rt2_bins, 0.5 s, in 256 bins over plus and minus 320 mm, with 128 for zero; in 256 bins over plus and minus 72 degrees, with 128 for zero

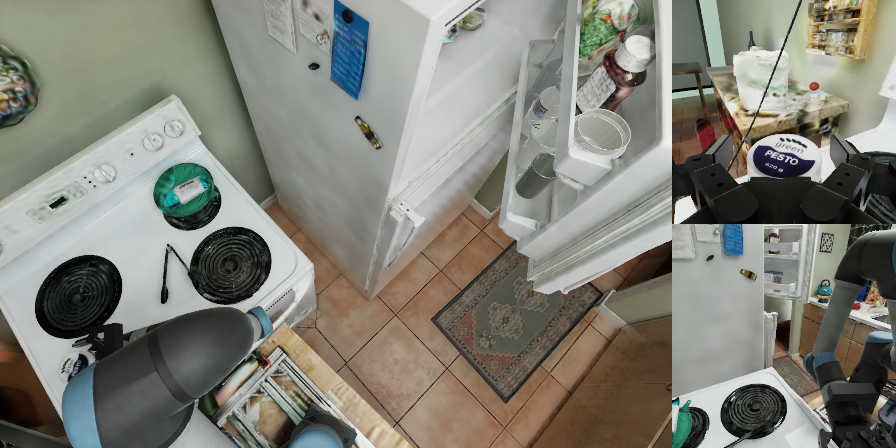R -118 563 189, -70 69 -18, 70 71 -1, 85. Camera 139 33 1099, 34 20 -92, 50 -86 0

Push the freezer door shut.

0 130 126 133 128 128 128 0
